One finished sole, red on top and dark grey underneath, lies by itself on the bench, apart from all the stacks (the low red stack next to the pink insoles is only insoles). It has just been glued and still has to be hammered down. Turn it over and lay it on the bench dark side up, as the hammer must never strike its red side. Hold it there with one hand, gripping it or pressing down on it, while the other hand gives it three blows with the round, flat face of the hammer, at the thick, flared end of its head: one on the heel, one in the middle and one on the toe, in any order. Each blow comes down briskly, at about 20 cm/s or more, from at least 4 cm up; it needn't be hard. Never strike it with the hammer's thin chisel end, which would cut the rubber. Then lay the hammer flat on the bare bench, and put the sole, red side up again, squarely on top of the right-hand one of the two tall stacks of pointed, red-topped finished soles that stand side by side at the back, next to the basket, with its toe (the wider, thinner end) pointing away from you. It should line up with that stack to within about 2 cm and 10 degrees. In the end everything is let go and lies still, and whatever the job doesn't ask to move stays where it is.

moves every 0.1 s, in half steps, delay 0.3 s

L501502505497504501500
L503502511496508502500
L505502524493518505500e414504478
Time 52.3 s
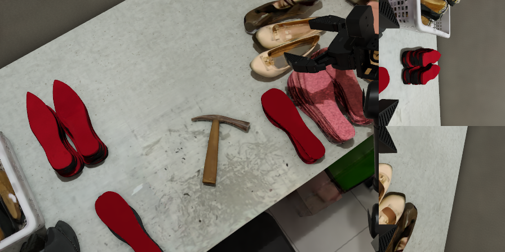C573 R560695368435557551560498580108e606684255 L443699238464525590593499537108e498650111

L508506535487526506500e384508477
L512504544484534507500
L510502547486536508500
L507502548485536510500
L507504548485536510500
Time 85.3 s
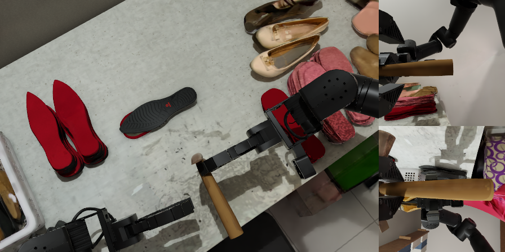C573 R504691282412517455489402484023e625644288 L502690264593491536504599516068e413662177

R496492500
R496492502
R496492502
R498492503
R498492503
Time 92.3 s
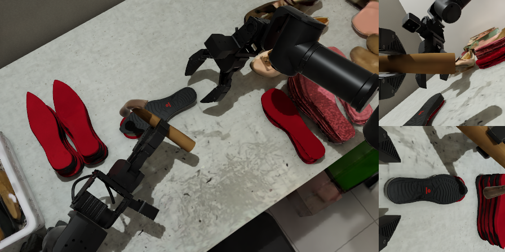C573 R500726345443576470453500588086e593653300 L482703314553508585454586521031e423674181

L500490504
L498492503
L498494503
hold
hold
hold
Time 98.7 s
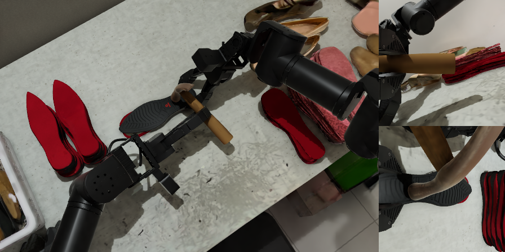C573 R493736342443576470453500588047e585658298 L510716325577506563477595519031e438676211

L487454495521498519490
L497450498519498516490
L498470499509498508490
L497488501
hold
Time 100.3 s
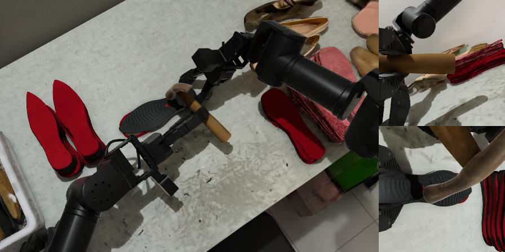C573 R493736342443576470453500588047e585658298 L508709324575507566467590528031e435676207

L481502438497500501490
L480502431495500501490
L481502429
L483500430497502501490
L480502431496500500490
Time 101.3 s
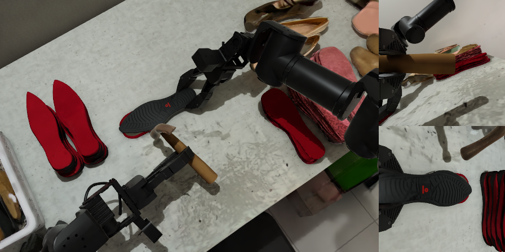C573 R493736342443576470453500588047e585658298 L497710296574512566466592521031e422673182

L455502442481502484490
L453502442483502485490
L450504443483500485490e487478467
L453504442481500484490e490480469
L459508451479500488490
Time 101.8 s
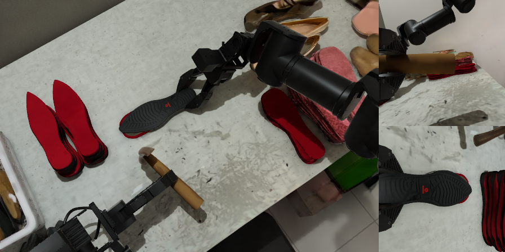C573 R493736342443576470453500588047e585658298 L488710281577511563478597509031e416666171

L465512461479502492490
L483520478476502505490
L496526495476500514490
L514522508475500520490
L523522516472502525490
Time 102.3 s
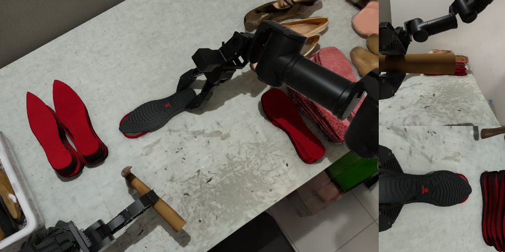C573 R493736342443576470453500588047e585658298 L477712270578518561486598489031e413661167

L529514522473502526490
L529510522474502524490
L527508521474502524490
L526510522473502526490
L527510521473504526490
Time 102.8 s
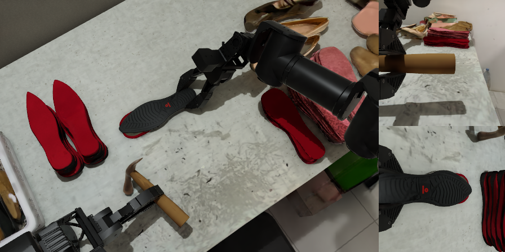C573 R493736342443576470453500588047e585658298 L481719274569549552466587464031e413661172

L527514518473504526490
L524518519473502526490
L522520518473502526490e532526569
L520524517473502526490e536524574
L519524516472500525490
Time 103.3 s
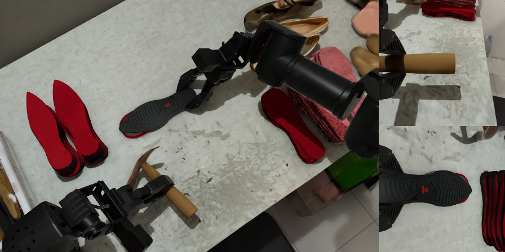C573 R493736342443576470453500588047e585658298 L485723278556574537448566446031e416664184

L515528514471502527490
L515530511471502527490
L510532510474502524490
L506528506478502522490
L502526504482500519490
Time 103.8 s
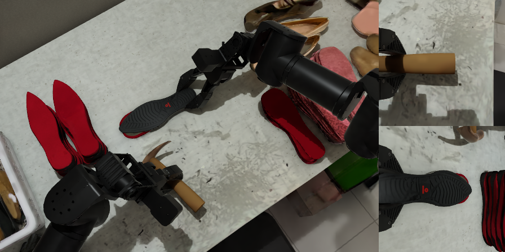C573 R493736342443576470453500588047e585658298 L489729282536592515436536432031e425669203

L501522503485500517490
L499520502488502514490
L500518500486502513490
L499516502489500512490e514478536
L499514502491500511490e509474533
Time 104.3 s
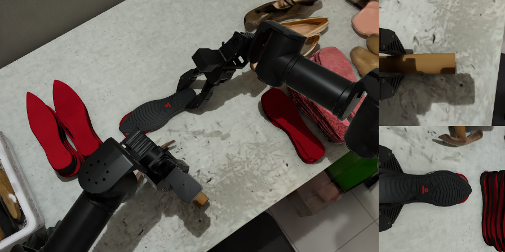C573 R493736342443576470453500588047e585658298 L491734283520598499432513428031e434668217

L496514500491502511490
L496510500493502508490
L496506500
L495504497
L495504497
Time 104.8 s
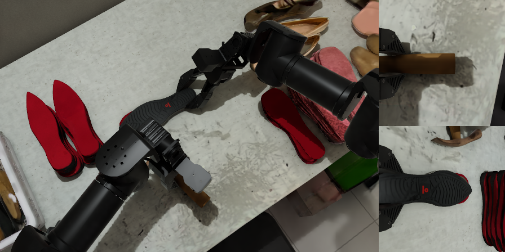C573 R493736342443576470453500588047e585658298 L492737284513599490431502428031e437665224

L495504497
L495504497
L495504497
L497504498
L497502498
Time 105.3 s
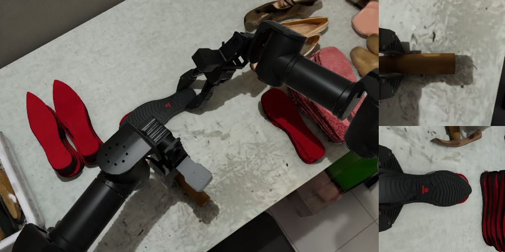C573 R493736342443576470453500588047e585658298 L492737284512599490431501428031e438665225

hold
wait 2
L500500500500500500530
L500500500500500500530
L500498500500500500527
L500498500501500498511e489480507
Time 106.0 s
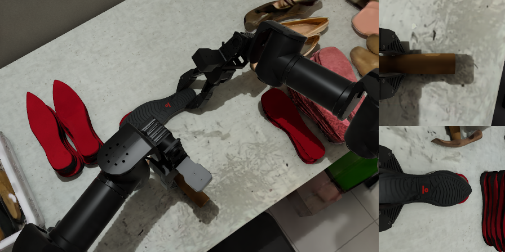C573 R493736342443576470453500588047e585658298 L491737284511599489431500428031e438664225

R500494500497502501490 L502490501e485474510
R498486499 L496482502
R496466495493504505490 L503468499500500500533
R490446494489504507490 L501456498500500500533
R481432496486508513490 L499446506507500495526e469466501
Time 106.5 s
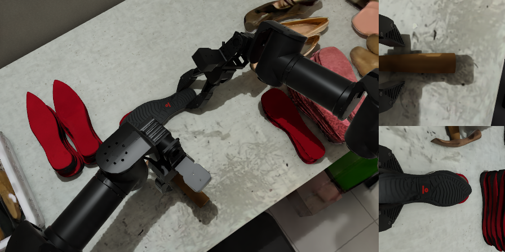C573 R493736341443576470454501589047e586658298 L491736284511599490431500428059e436662225

R473426494485510514490 L495444509511500493510e458462492
R474436489479514516490 L478452510519500490500
R472444484476516518490 L479460513525500485500
R473452482475518520490 L470464515531500483500
R474454480474518522490 L473468514533500480500
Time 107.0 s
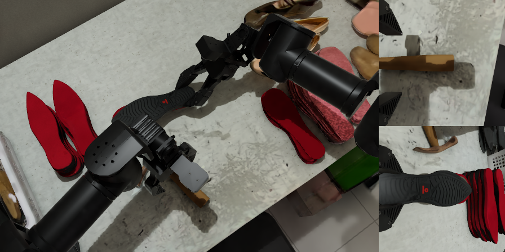C573 R491725338436568464460511591047e590657298 L489725285514599495431506428092e430656223

R474458480474518522490 L471470511533500480500
R473458482475518520490 L470470512532500481500
R474456480473518519490 L474468513533500480500
R474454480472520521490e516528472 L471468513533500480500
R474456480474520522490e515532470 L468470511532500481500
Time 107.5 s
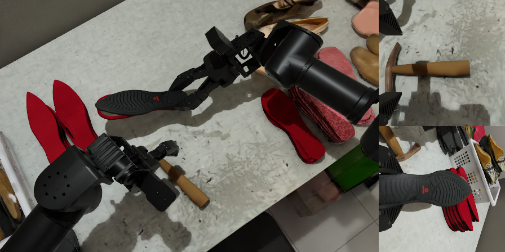C573 R486716333421547461472528592047e595660295 L481717289528593523434536434092e417654208

R471454478474518522490 L470468512533498480500
R474454478472518521490 L470468512533498480500
R473452479472520521490 L470470512532500481500
R474456478472518521490 L470468512531500483500
R472454477473516523490 L467468513531498483500
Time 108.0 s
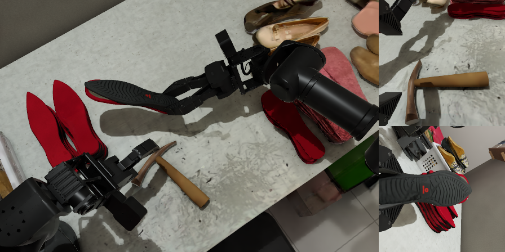C573 R480707327408522468483550585047e599667287 L471708295543574552444567452092e409651190

R468454479471516522490 L468464511529494487500
R467452481471514522490 L470464508527494490500
R465450480471512522490 L473456507527492493500
R464450482470512524490 L472456509526490494500
R463448481468512523490e476540454 L475454507528492495500e501496459
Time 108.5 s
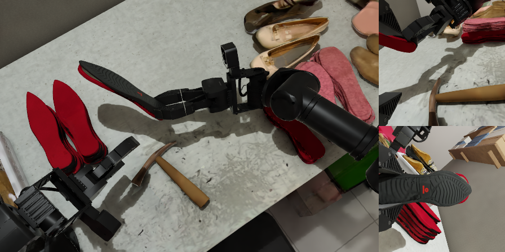C573 R474699321402499479485569571047e600674279 L463699298549551570453584472092e407649178

R464450482469512521490e474540450 L475454507528492495500e502498462
R466446483470512524490 L473456507526490494500
R465448484470512524490 L473456507526492494500
R465450484468514523490 L475456507526492494500
R466450483468514523490 L473456507528490495500
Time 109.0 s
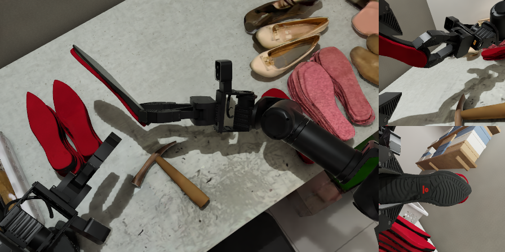C573 R466690315403479493478583551047e596682268 L455688301544531585456589490092e406647169

R469450482468512523490 L474456506528492495500
R468450484470512524490 L474458506526492494500
R470454487474512522490 L473460507524492495500
R473458487475510520490 L478464506521492496500
R482466492480506514490e487504486 L484474504515494497500
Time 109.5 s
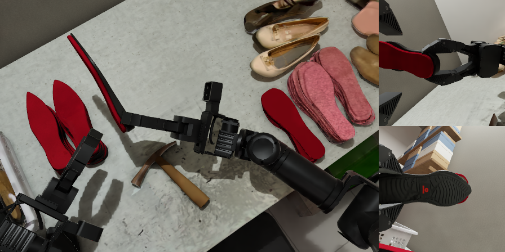C573 R457681310408462511467590530047e589689255 L447676303537507592458590510092e407646163

R487474495488504509490e500500504 L490482501511496497500
R494482499 L496490500506498497500
R496482502 L500496500
R499484509
R499484509 L503496499
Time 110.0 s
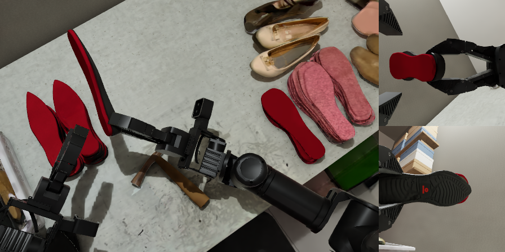C573 R453677307413457522460590518047e585691249 L443671304533496594458589518092e407646162

R499486509 L503496499
R499486509
R500488507
R501492505
R501496503
hold
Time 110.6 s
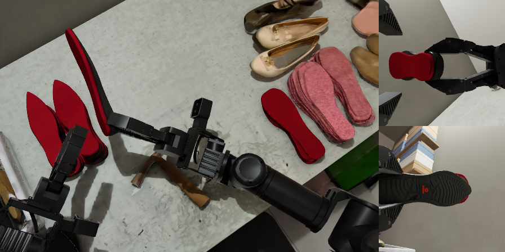C573 R453675307413456522459590518047e585691249 L443671304533495594459589519092e407646162

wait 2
L500500507
L504500514
L510500527
Re512494519 L515500534
Re514494524 L518498545
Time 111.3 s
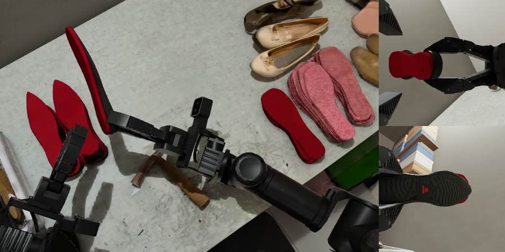C573 R453674308413456522459589518047e585691250 L443671305533495594459589519092e407647163

R499500495 L518500549
L517500547
L514500543
L510500531
Re511494520 L507500520
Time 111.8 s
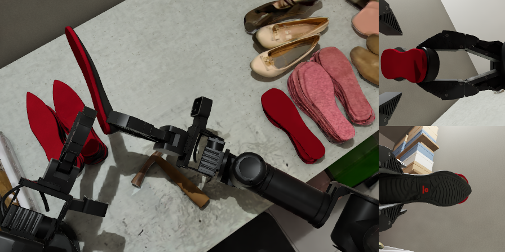C573 R453674308413455522459589518047e586690252 L447670315533495594459589519092e409653171

Re511494520 L503502511497500501460
L502502504497500501460
L502500501500500500460
L502500501500500500460
L502500501500502500460
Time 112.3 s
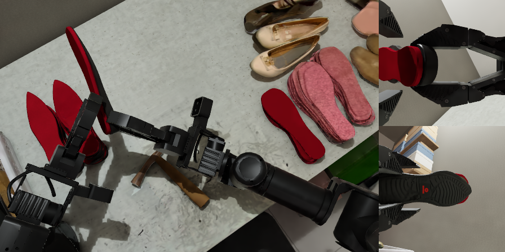C573 R453674308413456522459589518047e587690254 L449670320533496594459589518066e410656177

L502500501500502500460
L502500501500500500460
R500500500500500500538
R501502498500500500538
R501502498500500500534
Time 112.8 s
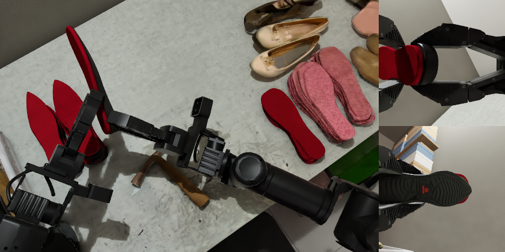C573 R453674308413456522459589518047e587690254 L449670321533496594459589518057e410656177

R502506501500502500517
R510510499500502500505
R516514496e521494508
R533520491e536492505 L498502499
R542524487
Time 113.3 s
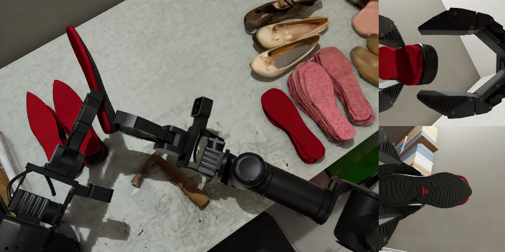C573 R454674308414455522458589519083e589689255 L449670321533496594459589518057e410656177

R550528490 L492508498493498508490
R552528493 L489514496490498513490
R546520501 L481518493483496520490
R537516503 L476526493478494526490
R535510507 L473524491477494528490
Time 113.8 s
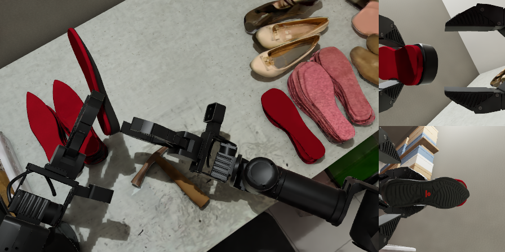C573 R463678306414455522458589519083e596688254 L449672320532500595456589515057e409655177

R534510506 L476524490477494528490
R534510508 L473526491476494530490
R534510508 L475524492476494530490
R533510507 L472524493476494530490e498496520
R531508506 L478524494476494530490e501500526
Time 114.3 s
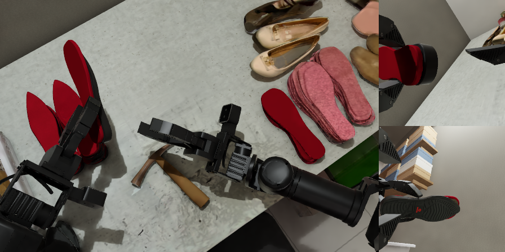C573 R471681307414455522458589519083e603686254 L443681318524527593436577494057e407650177

R525506505 L474524497477492528490
R519506504e509500489 L472526500477494528490
R511504502e502502489 L474532501476494530490
R505504503 L472532505477492531490
L475534504477492531490
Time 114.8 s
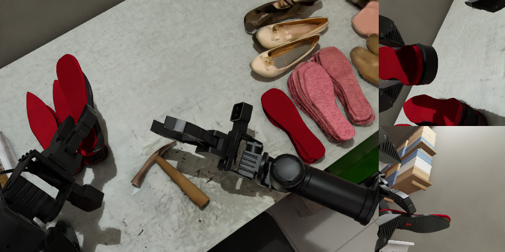C573 R479683308413455522459589519083e608684254 L435691315506555583419551472057e407649185

L473534503476492530490
L473534503476492530490
L473534503476492530490
L478534501481494524490
L482532503486496520490
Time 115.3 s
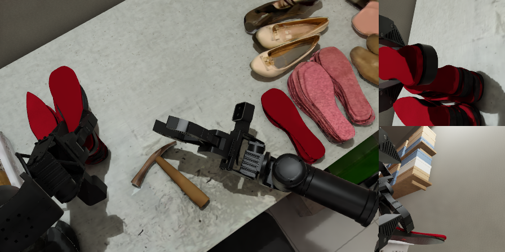C573 R479683308414455522459589519083e608684253 L429700315485570570412522459057e409649196

L486520501491496511490e514512520
L495518501495498504490e511514509
L493520500
L497522498
L498520499
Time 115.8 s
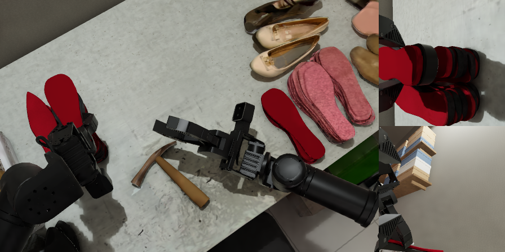C573 R479683308414455523459589519083e608684253 L425707315470575559411501454057e413650205

L500518500
L498516499
L498514499
L497512501
L499512502
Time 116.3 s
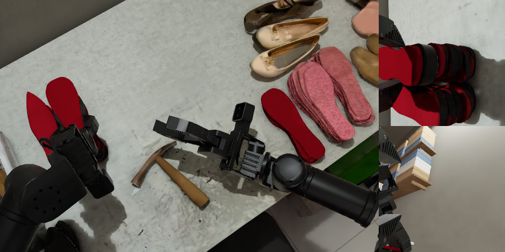C573 R479683308414455523459589519083e608684253 L425712315470575559411501454057e414652205

L498508499
L498504499
hold
hold
L498500499499500502525
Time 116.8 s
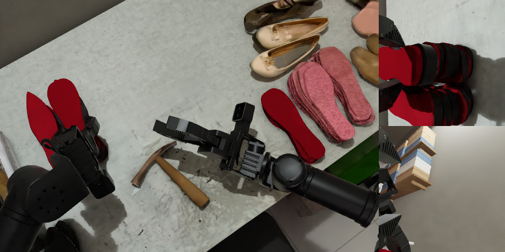C573 R479683308414455523459589519083e608684253 L425714315470575559411501454057e415653205

L498500499499500502525
L499500497499500502522
L500498500500500500509
L502490497
L504482493
